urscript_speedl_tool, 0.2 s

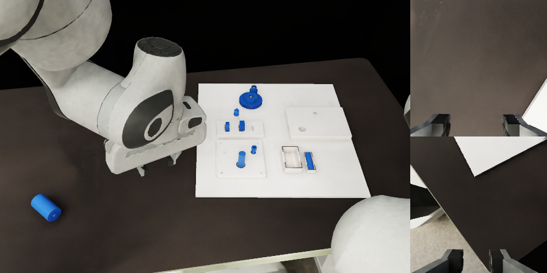R 462 588 431, 0 100 0, 46 0 89, 24. L -99 621 495, -10 99 -3, 85 10 51, 48. Camera 716, 0 73 68, 100 0 0

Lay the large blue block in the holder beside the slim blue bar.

speedl(in_tool([0.000, 0.000, 0.000, 0.00, 0.00, 0.00]), a=5) # right
rq_move(176) # right
speedl(in_tool([0.086, -0.255, 0.025, -0.11, -0.06, -0.40]), a=5) # left
rq_move(99) # left
